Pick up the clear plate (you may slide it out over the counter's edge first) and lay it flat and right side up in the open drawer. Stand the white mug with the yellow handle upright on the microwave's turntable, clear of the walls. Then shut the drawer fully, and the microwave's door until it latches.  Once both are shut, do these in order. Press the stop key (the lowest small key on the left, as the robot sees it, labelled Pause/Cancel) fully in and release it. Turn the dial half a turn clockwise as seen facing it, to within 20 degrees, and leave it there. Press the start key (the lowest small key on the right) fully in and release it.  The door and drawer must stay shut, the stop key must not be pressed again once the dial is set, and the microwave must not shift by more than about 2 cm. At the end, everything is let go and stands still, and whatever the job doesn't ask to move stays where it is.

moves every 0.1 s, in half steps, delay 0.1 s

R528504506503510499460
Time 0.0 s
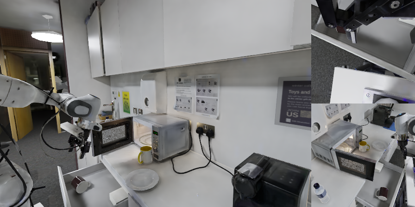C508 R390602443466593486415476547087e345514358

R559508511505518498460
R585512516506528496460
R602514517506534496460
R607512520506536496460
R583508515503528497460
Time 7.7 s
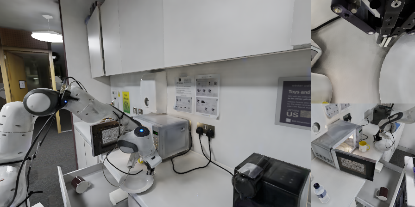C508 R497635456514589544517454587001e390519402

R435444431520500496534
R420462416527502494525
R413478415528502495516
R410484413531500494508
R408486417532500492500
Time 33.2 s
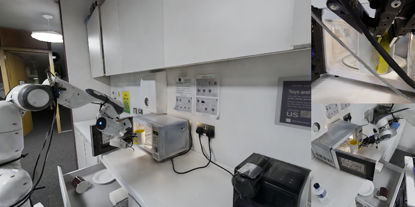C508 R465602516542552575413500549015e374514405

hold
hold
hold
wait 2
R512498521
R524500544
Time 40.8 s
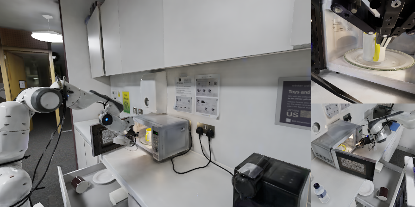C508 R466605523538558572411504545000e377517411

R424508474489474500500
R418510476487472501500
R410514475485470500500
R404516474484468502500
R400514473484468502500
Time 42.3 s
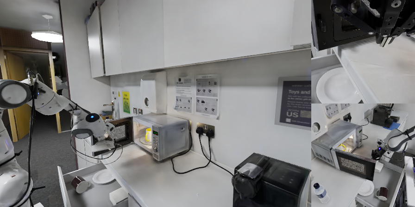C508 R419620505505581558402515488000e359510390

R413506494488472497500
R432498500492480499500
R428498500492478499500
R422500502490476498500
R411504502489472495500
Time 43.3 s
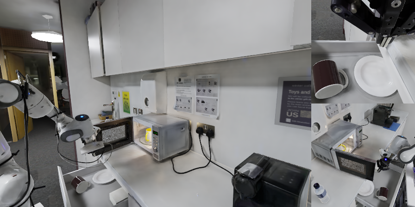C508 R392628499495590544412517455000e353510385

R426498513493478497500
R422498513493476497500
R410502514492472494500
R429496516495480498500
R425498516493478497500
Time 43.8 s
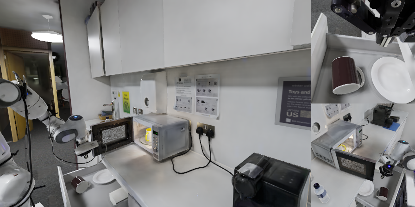C508 R378633498493593536422517440000e351510384

R420502517491476496500
R409506516490472493500
R427502520493480497500
R423504520493478497500
R420508521490476498500
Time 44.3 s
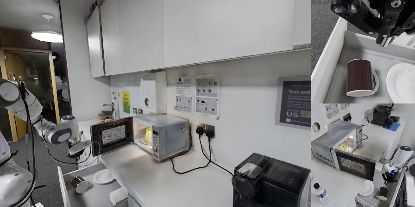C508 R365636497493595529433517428000e349510385

R407512522488472497500
R422504526492480499500
R417502533492480499500
R412502535492476499500
R398506535490472498500
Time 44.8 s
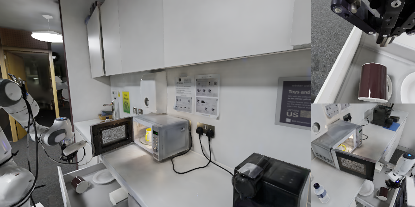C508 R353640494494598521446515417000e349510387

R416502537493480501500
R412504535491480500500
R407506535489478500500
R397508535487474499500
R411502537491480500500
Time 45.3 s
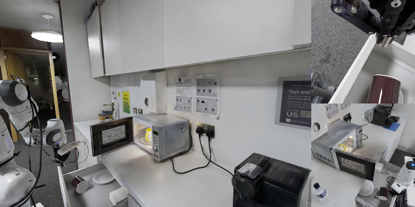C508 R339645494497599514461512409000e349511392

R410508534492478499500
R409516531493474492500
R412518530493474492500
R414530529495472487500
R424540527498470479500
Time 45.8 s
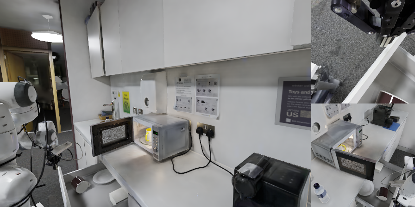C508 R327650493503600509479509403000e351512401

R440548526503468473500
R452556524507470470500
R468554527509474471500
R481550533509476471500
R499532550507484479500
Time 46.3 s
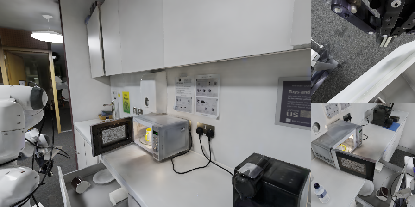C508 R320661489521597513504513401000e354516412

R512518565507492485500
R523504576504498491500
R530498579503500493500
R541496584501498487500
R551496591499496482500
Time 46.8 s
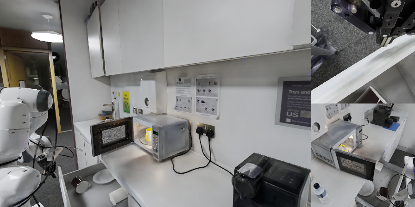C508 R327664495530594516511513402000e355519420

R537498578500496485500
R552496589500496480500
R563496599499494478500
R562494596499494478500
R568494603498494475500
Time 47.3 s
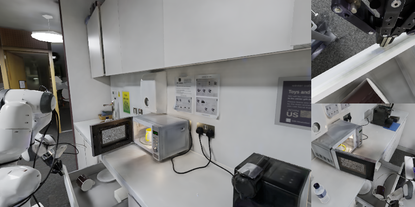C508 R336665502540590515515510402000e356522424

R572494607499494473500
R564494601498494475500
R570494604499494473500
R571496605499492473500
R565496599500494476500
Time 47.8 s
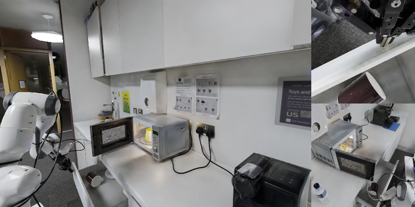C508 R348664511551584515520505402000e358525430

R569496601499494473500
R572498603498494471500
R566498598499494473500
R569498599499494473500
R575500602497492472500
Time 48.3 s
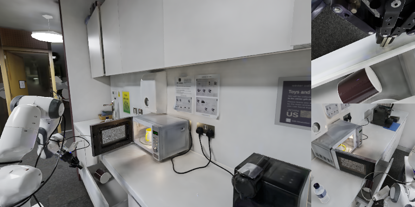C508 R360664520563576515524500403000e358530436

R567500596498494475500
R572500598499494473500
R570500597497494472500
R554500584499494478500
R543502574500496480500
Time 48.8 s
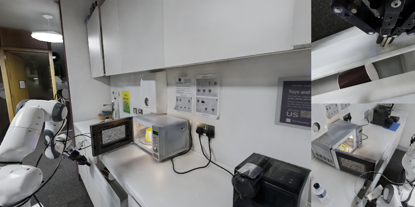C508 R372664530573567516527494404000e358536442

R536502567498496484500
R530502560498498484500
R529502557499498487500
R529502557499496487500
R531502558499496487500
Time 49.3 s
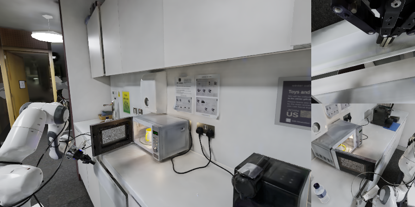C508 R378664535577562517528491404000e358540445

R532502556500498489500
R530502555501498492500
R526502554501498492500
R525502551501498494500
R523502550501498494500
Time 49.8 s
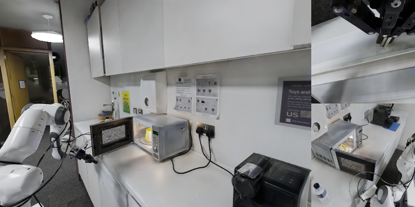C508 R382664538579559517528490405000e359542446

R523502550
R521502547
R517502545
R514502542
R511502538
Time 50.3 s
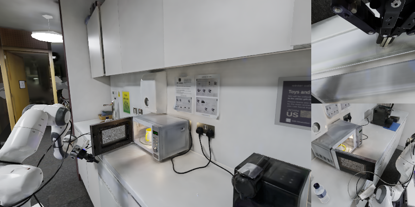C508 R384664540579559517528490405000e359543447

R511502538
R511502538
R511502538
R511502538
R511502538
R490500522
R469498506
R450480489500498491500
R437462469499500487500
R455418464494500475500
R478378466491500465500
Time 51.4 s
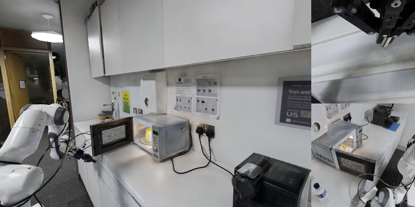C508 R378661538581555518530487405000e356542446

R504350476488500459500
R521338483484502458500
R541344501481504459500
R554352516479504460500
R560382523480504467500
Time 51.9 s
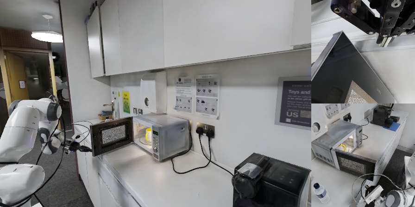C508 R380634535593533515525473407000e351535440

R558406528482504472500
R549440513487502481500
R541464497489502486500
R534480483491500491500
R533488471492498494500
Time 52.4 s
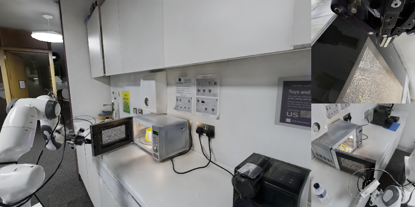C508 R391620535597521510518462409000e351532437

R543490458489496495500
R553490451484494497500
R566492446479492497500
R575494446474490499500
R575496450476490500500
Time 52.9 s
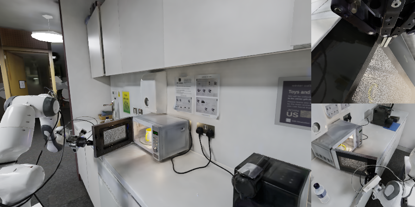C508 R399619526598517509516453413000e353528433

R575496455474490499500
R578496458473490501500
R574498463473490501500
R577498465475490502500
R579496465474490499500
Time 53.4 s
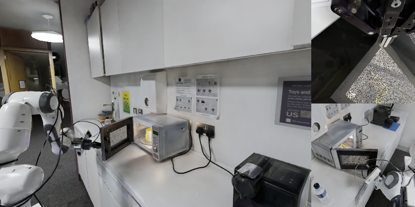C508 R414619516598516510518439422000e358523426

R576496468476490500500
R579496472474490499500
R581496475473488501500
R580494479475490502500
R585494481474490499500
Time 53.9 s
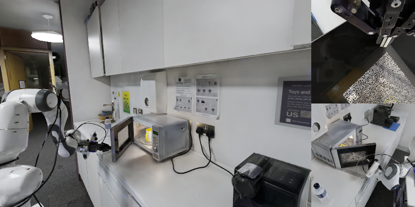C508 R430619508598515512519427434000e362520421

R590492486472488498500
R586494490472488498500
R589494496472488498500
R591494502470488498500
R590494505471488496500
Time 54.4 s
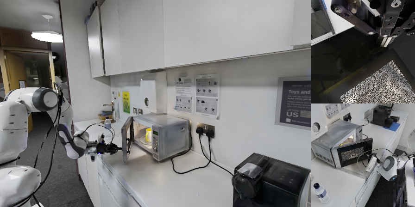C508 R446619502598514515520417448000e366518417

R594494511471486496500
R596496515469486495500
R596496521469488495500
R599496529469488495500
R605498541469488495500
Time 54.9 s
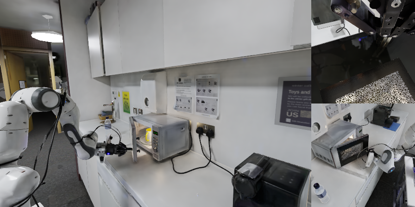C508 R462618500597513519519408466000e371518416

R595500543474488495500
R585504545476490496500
R575506547479492497500
R564504548482492496500
R559502549484492497500
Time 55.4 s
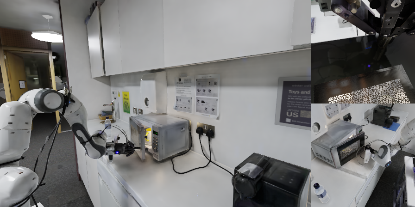C508 R475618501596514523518404480000e375520418

R556502547484492497500
R556502547484494497500
R556502547486494496500
R555502549486494496500
R553504548486492496500
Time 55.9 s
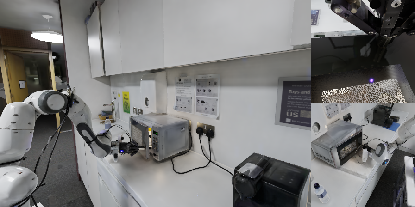C508 R481618505596514524517402488000e378522421

R554504546486492498500
R550502545490494498500
R546500543492496499500
R542500543494496499500
R539502544496496500500
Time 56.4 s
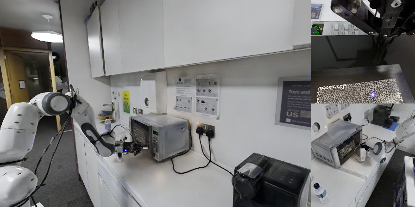C508 R487618508596514525516401494000e380524423

R539502544
R541502545
R547502547
R549502551
R546502549
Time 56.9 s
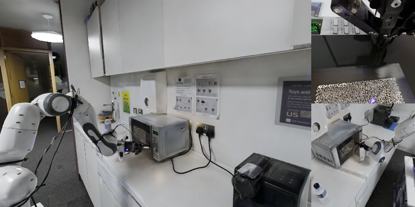C508 R489618509596514525516402494000e381525424

R543502546
R538502543
R534502542
R513502525
R491502509
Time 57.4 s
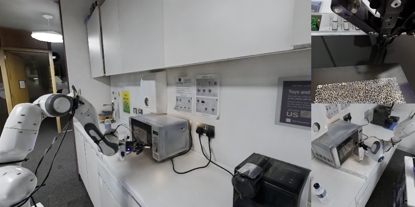C508 R490618510596514525516402494000e382526425

R472498489495496498500
R454492471495496496500
R478466451492490488500
R509438436492486479500
R532434433493486477500
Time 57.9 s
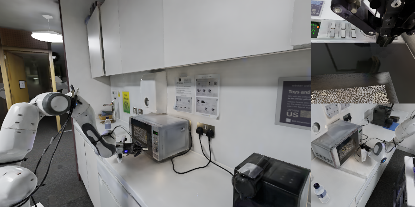C508 R487620506595514528515401498000e380524423

R539444438494490480500
R532456453494492484500
R522468475497494488500
R523474493499496488500
R525478503500496491500
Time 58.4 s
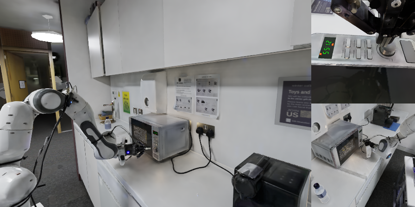C508 R492613495594507533506400504000e380520416

R530480507500498491500
R527482508501498492500
R529484513501498494500
R530486520502498495500
R532486526502498495500
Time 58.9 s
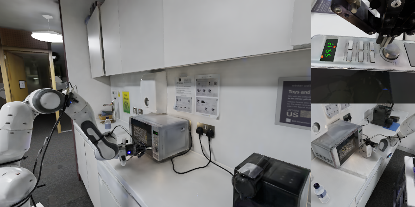C508 R494612493594505533504400505000e380520416

R535486529
R533488528
R532492526
R529494524
R527496523
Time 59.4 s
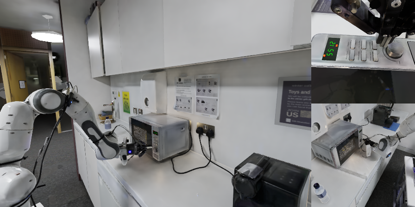C508 R495611494594504533503400505000e381520416

R525494522
R525494522
R524496520
R518498515
R509502509
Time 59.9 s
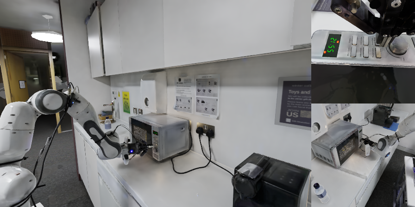C508 R497610496594503534501400504000e382522418

R503502503
hold
R496500498
R497498497
R497496497
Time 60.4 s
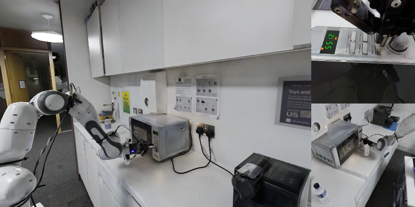C508 R499611497594502534501400504000e382523419

R497496497
R496496498
R496496498
R499496502
R505496504500502500500
R507496508
R511498509
R514502508
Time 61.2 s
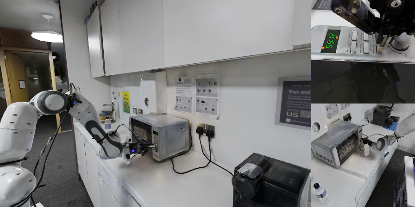C508 R499610498594503534501400504000e382523419

R515504507
R516508507
R520508509
R521508512
R525508513
